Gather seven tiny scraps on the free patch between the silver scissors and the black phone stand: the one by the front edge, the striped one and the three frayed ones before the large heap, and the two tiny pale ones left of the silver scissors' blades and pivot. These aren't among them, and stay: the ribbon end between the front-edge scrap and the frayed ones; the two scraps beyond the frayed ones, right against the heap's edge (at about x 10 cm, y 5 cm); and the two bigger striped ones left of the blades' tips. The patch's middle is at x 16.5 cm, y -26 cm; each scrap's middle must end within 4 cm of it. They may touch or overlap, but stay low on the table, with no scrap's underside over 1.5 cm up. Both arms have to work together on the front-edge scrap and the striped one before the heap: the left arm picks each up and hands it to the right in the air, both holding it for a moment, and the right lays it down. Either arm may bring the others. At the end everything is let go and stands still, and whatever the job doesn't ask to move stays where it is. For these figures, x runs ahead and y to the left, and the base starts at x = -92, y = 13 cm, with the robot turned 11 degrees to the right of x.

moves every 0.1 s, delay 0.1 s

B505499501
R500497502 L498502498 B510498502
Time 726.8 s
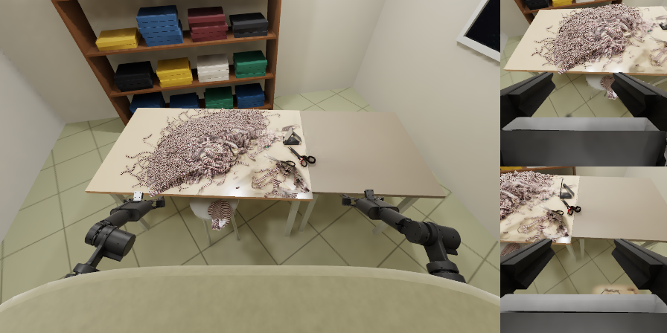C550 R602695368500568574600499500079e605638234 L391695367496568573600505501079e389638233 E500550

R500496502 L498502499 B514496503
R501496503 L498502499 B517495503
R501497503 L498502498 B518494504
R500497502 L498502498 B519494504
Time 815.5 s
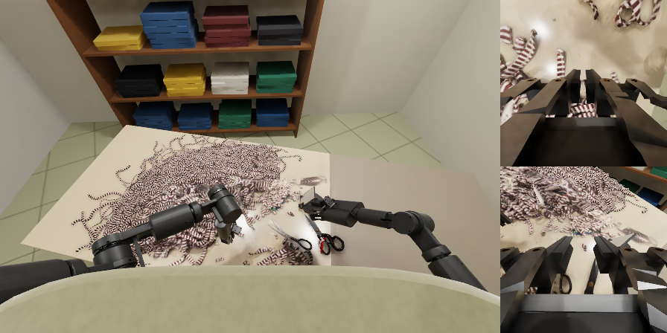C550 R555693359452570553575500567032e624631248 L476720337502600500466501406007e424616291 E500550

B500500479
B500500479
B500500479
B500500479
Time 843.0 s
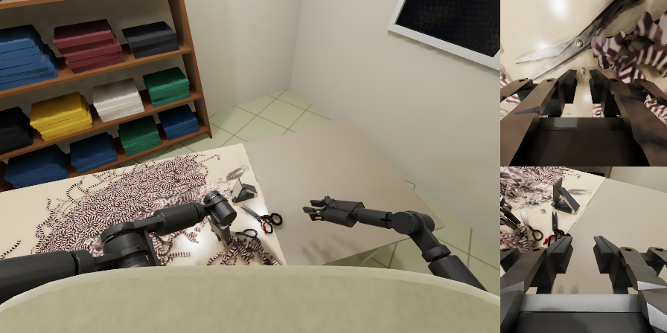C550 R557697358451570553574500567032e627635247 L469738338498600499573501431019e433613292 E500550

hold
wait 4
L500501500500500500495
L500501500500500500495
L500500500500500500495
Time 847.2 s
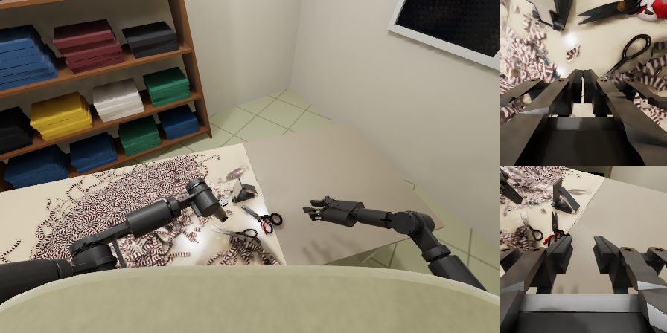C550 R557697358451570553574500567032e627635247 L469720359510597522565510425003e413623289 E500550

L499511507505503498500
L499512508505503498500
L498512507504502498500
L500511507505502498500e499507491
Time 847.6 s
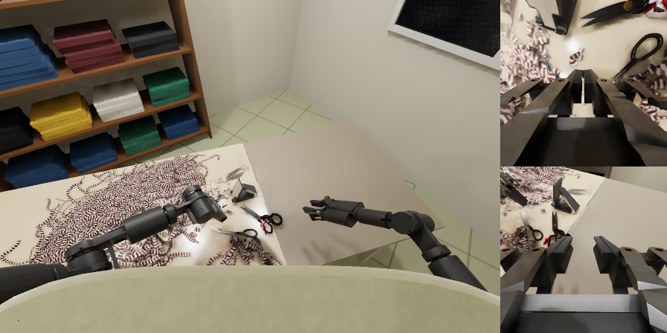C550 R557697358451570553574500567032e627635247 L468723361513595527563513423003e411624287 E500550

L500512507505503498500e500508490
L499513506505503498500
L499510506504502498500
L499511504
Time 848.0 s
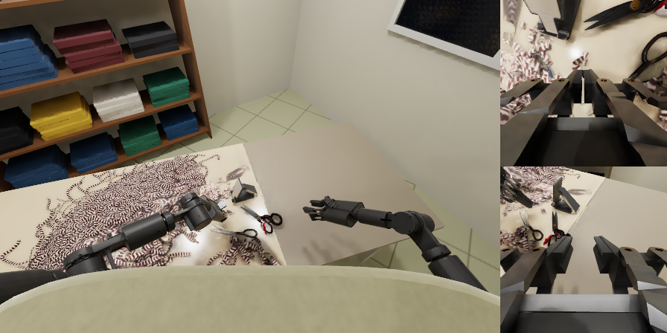C550 R557697358451570553574500567032e627635247 L469728365518592534560517422003e410627284 E500550

L499513504
L500512504
L501509503
L500508501
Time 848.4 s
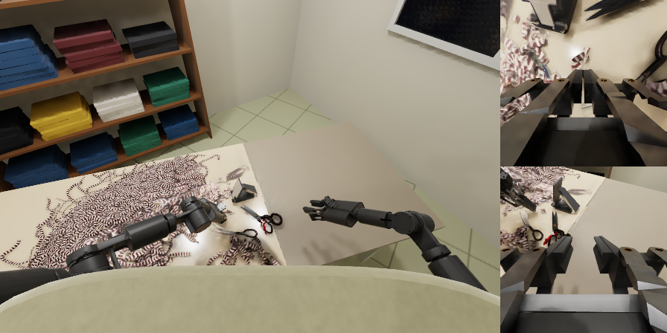C550 R557697358451570553574500567032e627635247 L468733366518592534559518421003e412626284 E500550

L500505500
hold
L500500500500500500519
L500500500500500500519
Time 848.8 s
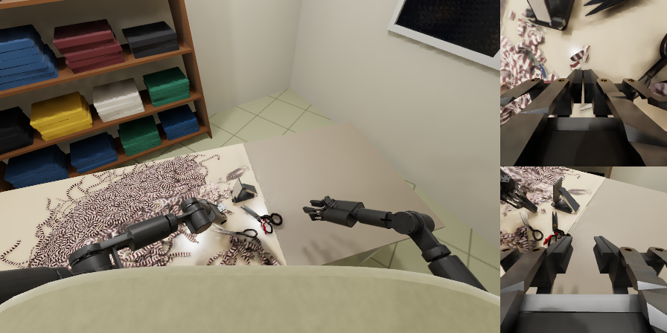C550 R557697358451570553574500567032e627635247 L468735366518592534559518421005e413626285 E500550

L500500500500500500515
hold
hold
hold
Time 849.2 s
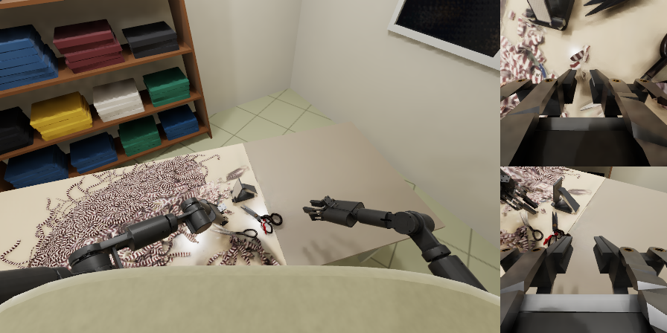C550 R557697358451570553574500567032e627635247 L468735366518592534559518421020e412626285 E500550

hold
L499491499
L498482497
L488478486498501502500
L478477475496502503500
L473476470495502503500
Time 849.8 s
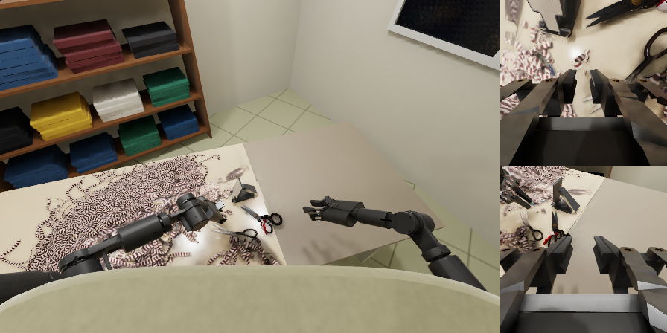C550 R557697358451570553574500567032e627635247 L465726363518593533558517421020e406628282 E500550

L472474469495502503500
L472474469496502503500e473508483
L472474469496503503500e477507483
L479480474496502502500
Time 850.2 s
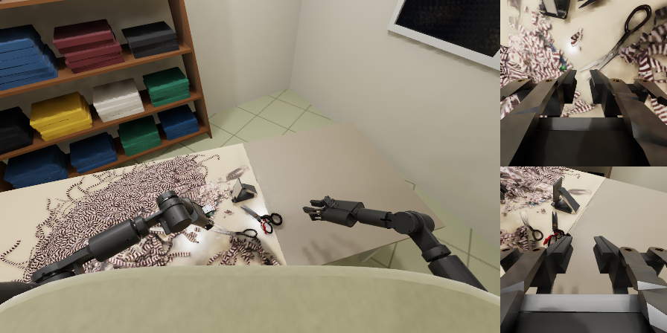C550 R557697358451570553574500567032e627635247 L454715350515595527555515418020e393631277 E500550

L483485481497501502500
L492493490
L497499497
hold
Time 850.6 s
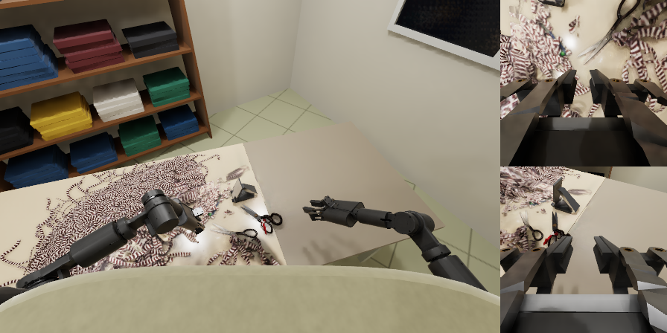C550 R557697358451570553574500567032e627635247 L448709344513596524553513416020e387631273 E500550

hold
L480515479496502503500e488502491
L436542431487506508500e459503468
L405554391481510512500e439499452
L420539404484509511500e450495459
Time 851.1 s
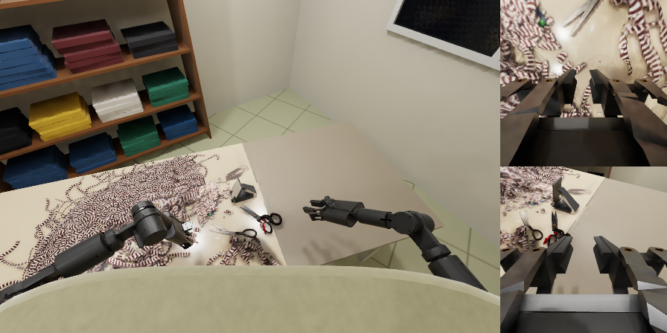C550 R557697358451570553574500567032e627635247 L432720326507599511547507412020e379632267 E500550

L463515455492504505500e478496482
L493503492
hold
hold
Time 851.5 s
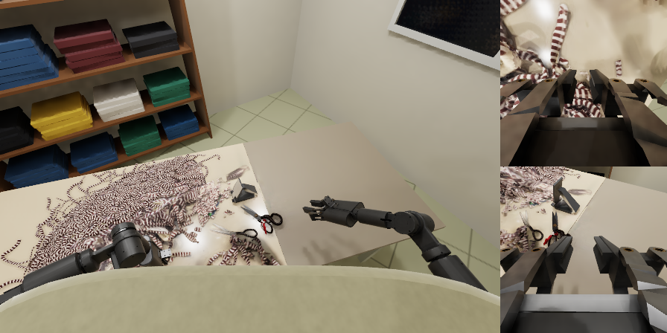C551 R549695354452570553574500567032e619633243 L409725304500600500541500409020e360628254 E500550

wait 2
L501502500
L501504500
L500505500
L500505500
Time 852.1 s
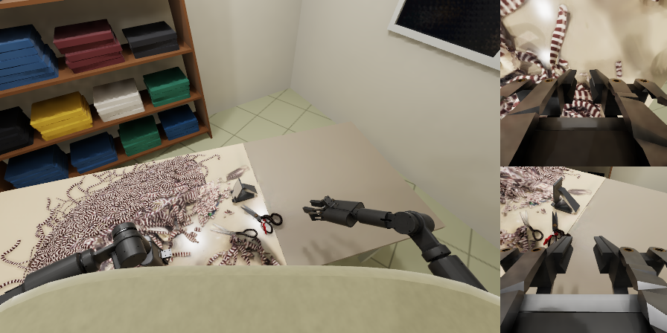C550 R557697358451570553574500567032e627635247 L417728308500600500541500409020e368631258 E500550

L500505500
L500505500
L500503500
L501503500e504504495
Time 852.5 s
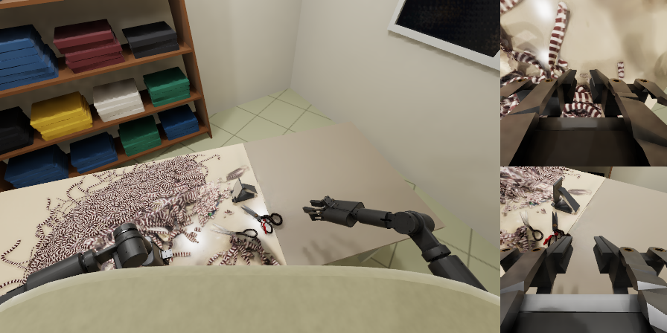C550 R557697358451570553574500567032e627635247 L417729308500600500541500409020e369631258 E500550

L500504500e504504495
L500505499
L500505500
L501505500
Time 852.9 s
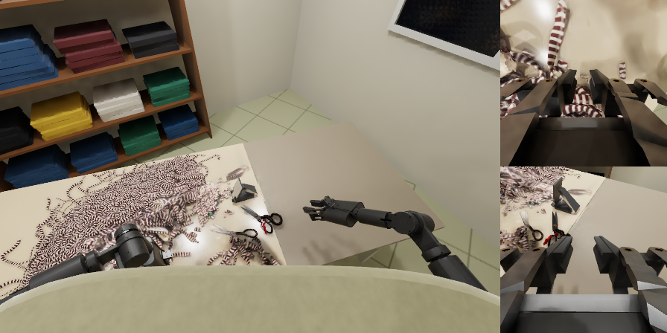C550 R557697358451570553574500567032e627635247 L417731308500600500541500409020e370632257 E500550

L501504500
L500503500
hold
hold
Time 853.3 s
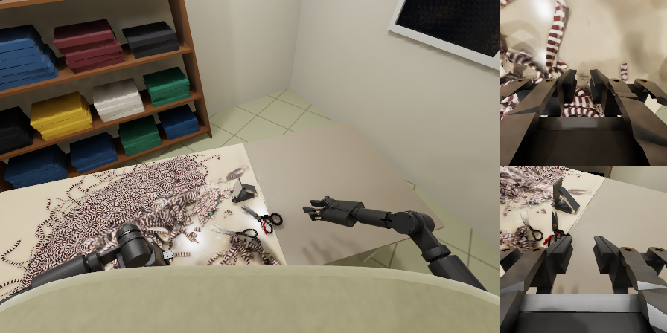C550 R557697358451570553574500567032e627635247 L417732308500600500541500409020e370632257 E500550

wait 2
L499501501500500500495
L498502501500500500495
L497503501501500500495
L497504501501500500495
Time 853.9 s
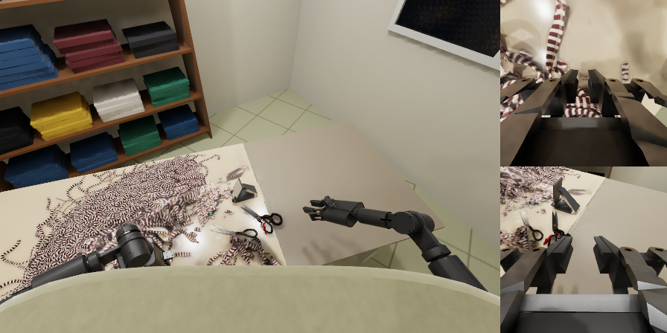C550 R557697358451570553574500567032e627635247 L417733308500600501541500409015e370632257 E500550

L499504500500500500495
L499504500500500500495
L500504501500500500495
L500504501500500500495
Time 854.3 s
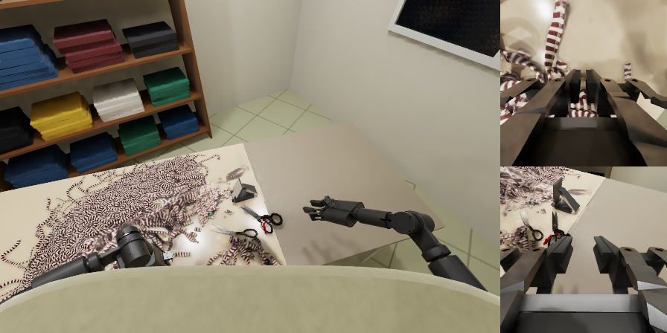C550 R557697358451570553574500567032e627635247 L416734308500600501541501409006e370632256 E500550

L500504500
L500504500
L500504500
L500503500
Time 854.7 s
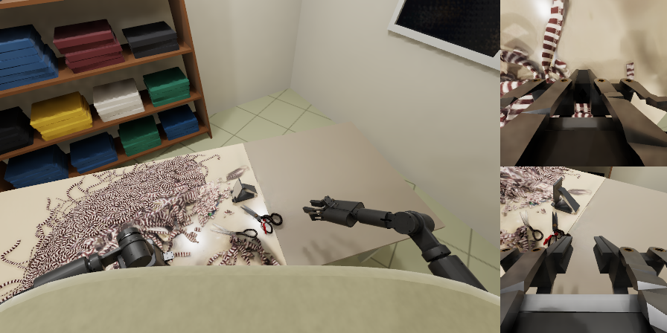C550 R557697358451570553574500567032e627635247 L416736308500600501541501409000e371632256 E500550

L500502500
L499502500
L499503500
L500503500
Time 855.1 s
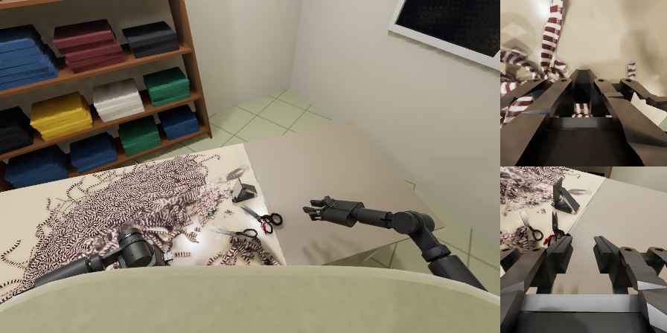C550 R557697358451570553574500567032e627635247 L416736308500600501541501409000e371632256 E500550

L500502500
L500501501
hold
hold
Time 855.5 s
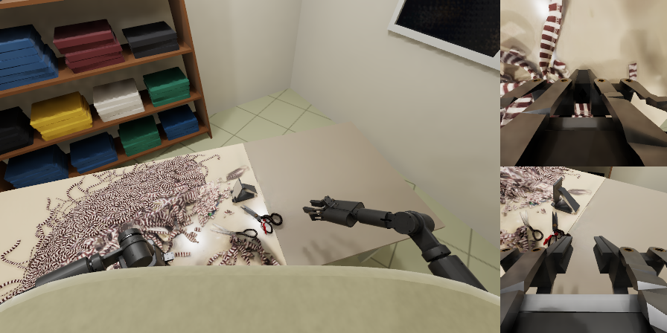C550 R557697358451570553574500567032e627635247 L416737308500600501541501409000e371633256 E500550

hold
L500501500
L500501499499500500500
hold
L500500500
L502500501
L504500502
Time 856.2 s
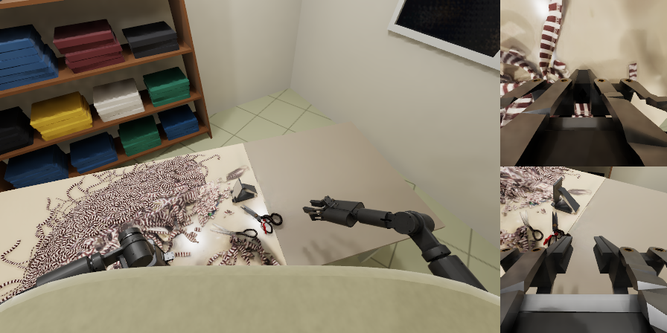C550 R557697358451570553574500567032e627635247 L416737309500600500541500409000e372633257 E500550

L505500502
L505500502
L505500502
L504501501
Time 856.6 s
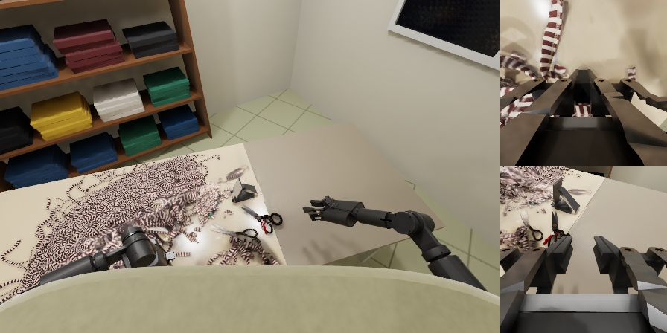C550 R557697358451570553574500567032e627635247 L418737309500600500541500409000e373633257 E500550

L504501501
L504500502
L504499502
L503500501
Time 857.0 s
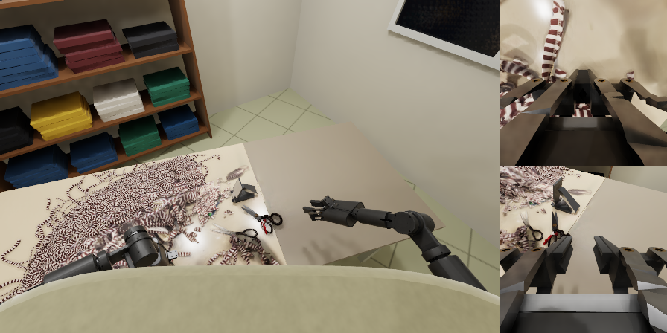C550 R557697358451570553574500567032e627635247 L419737310500600500541500409000e374633258 E500550

L503501501
L503501501
L504500501
L504500502
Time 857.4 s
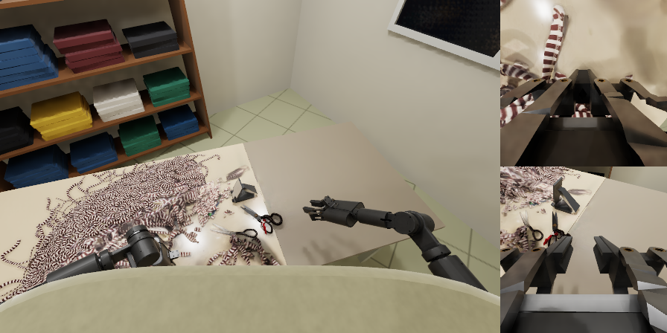C550 R557697358451570553574500567032e627635247 L421737310500600500541500409000e375634259 E500550

L504500502
L503500501
hold
hold
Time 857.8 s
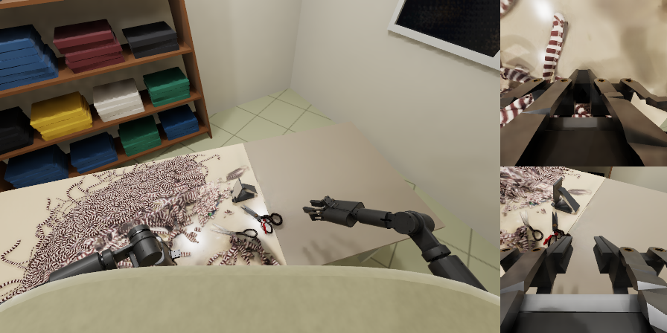C550 R557697358451570553574500567032e627635247 L422737311500600500541500409000e376634259 E500550

hold
L500501500
L500500500
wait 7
L500497499500497500505
L500494499500494500505
L500496499500489500506
L499499498500485500506
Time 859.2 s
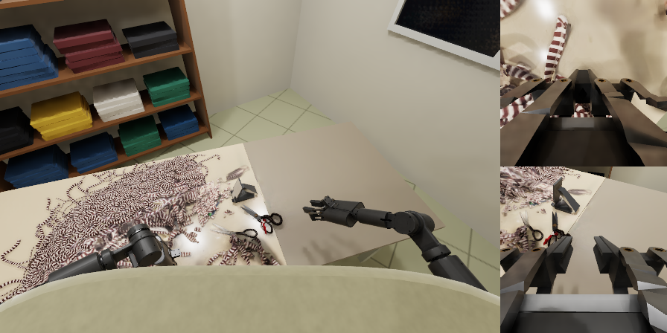C550 R557697358451570553574500567032e627635247 L422736311500600500547500412000e377634259 E500550

L500500498500483500508
L500500498499483500508
L500500497499483500507
L500501497500482500505
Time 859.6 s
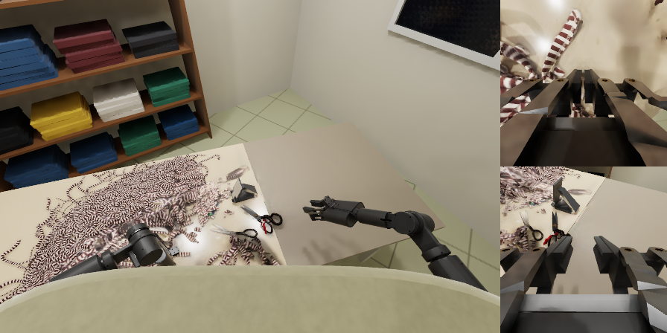C550 R557697358451570553574500567032e627635247 L422735310500600500568500427004e379636255 E500550

L500501497500482500505
L499500497500483500500
L500500497500483500505
L500501497499483501500
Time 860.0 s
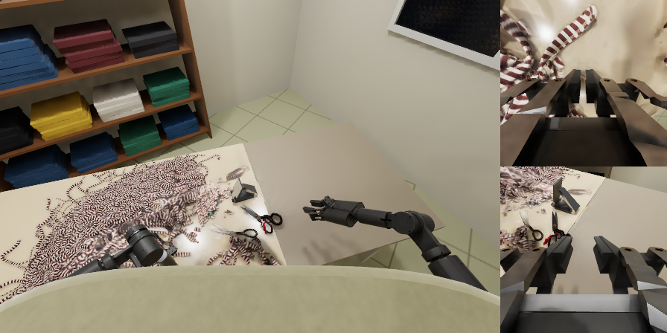C550 R557697358451570553574500567032e627635247 L422735309500600500583500445007e382638252 E500550

L500501498499483500506
L500500498500482500500
L499500497500482500505
L500500497500483500500
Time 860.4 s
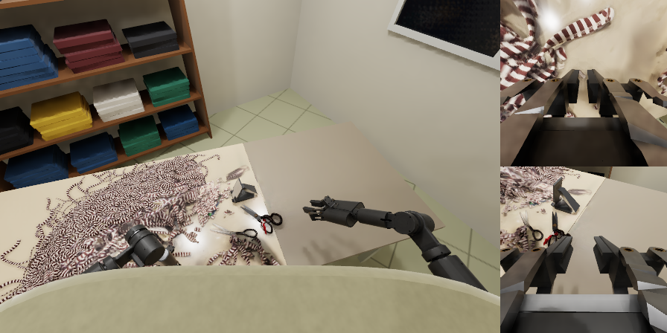C550 R557697358451570553574500567032e627635247 L421735308500600499595500469012e386639248 E500550

L500501497500483500505
L500501498499482500505
L500500498499482500506
L500500498500483500500
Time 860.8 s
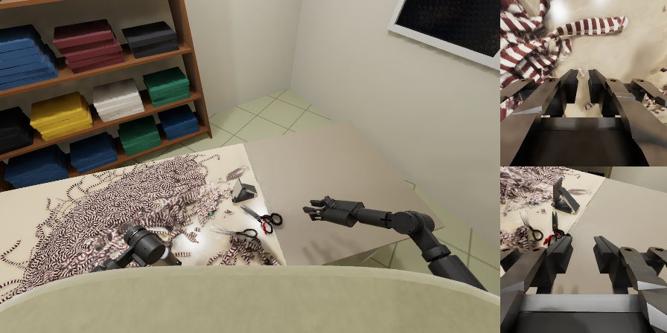C550 R557697358451570553574500567032e627635247 L421735308501600499600499499017e391641245 E500550

L500501497500486500500
L500500498500490500500
L500500499500495500500
hold
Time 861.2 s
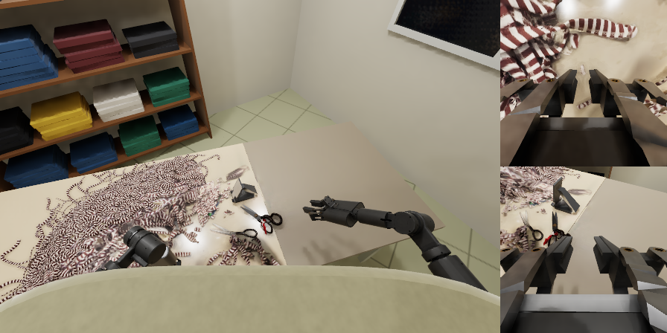C550 R557697358451570553574500567032e627635247 L421735307501600499599499517019e395641242 E500550

hold
hold
L500501500500496501500
L500502499500492501500
L501502499500490500500
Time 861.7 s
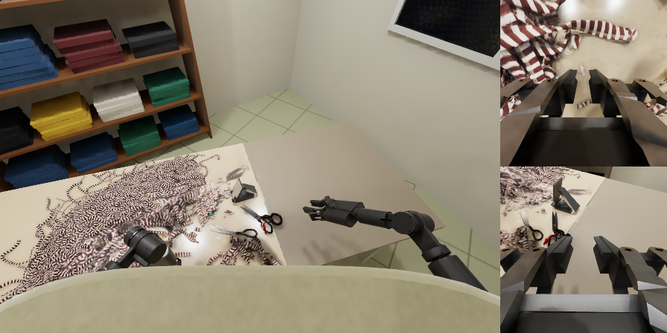C550 R557697358451570553574500567032e627635247 L421735307500600499598500522019e396641242 E500550

L501503499500490500500
L501503499500494500500
L501503499
L500503500
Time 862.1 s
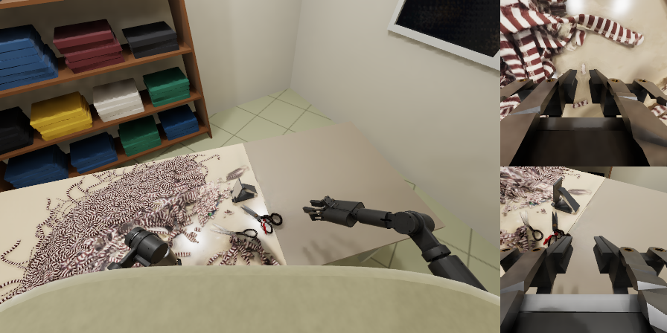C550 R557697358451570553574500567032e627635247 L421736306500600499595500532019e398642241 E500550

L500503500
L500503500
L500503500
L500503500
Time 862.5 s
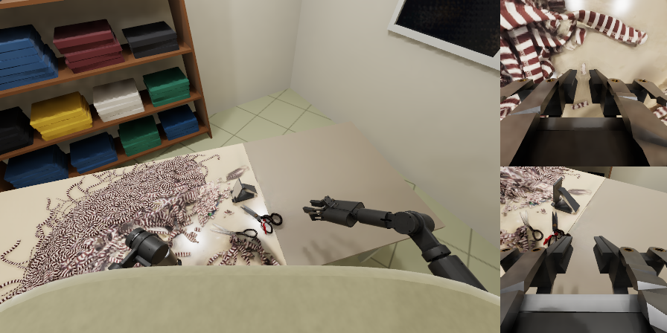C550 R557697358451570553574500567032e627635247 L421737306500600499595500533019e399642241 E500550

L500502500
L500502500
L500502500
L500502500
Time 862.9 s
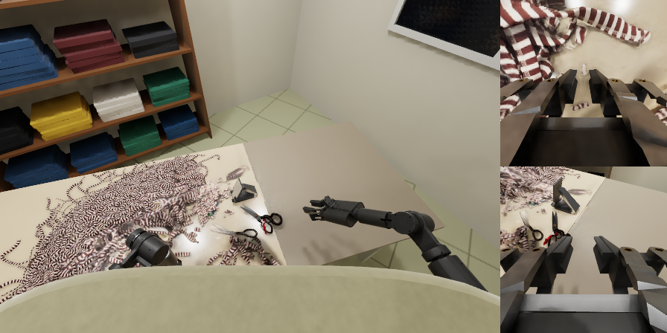C550 R557697358451570553574500567032e627635247 L421738306500600499595500533019e399642241 E500550

L500503500
L500500500
L500500500
L500500499
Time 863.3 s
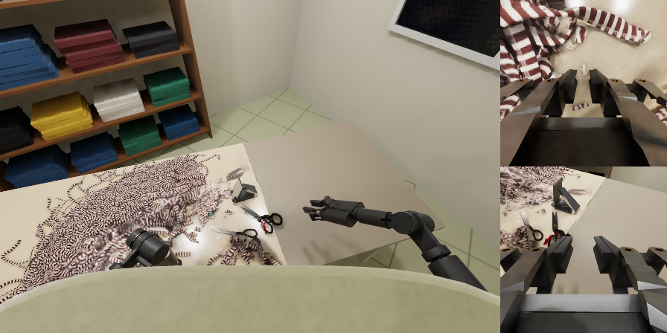C551 R549695354452570553574500567032e619633243 L414736302500600499595500532019e391640238 E500550

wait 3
L500500500
L500499500
L499500499500500500495
L500500500500500500495
L500500500500500500495
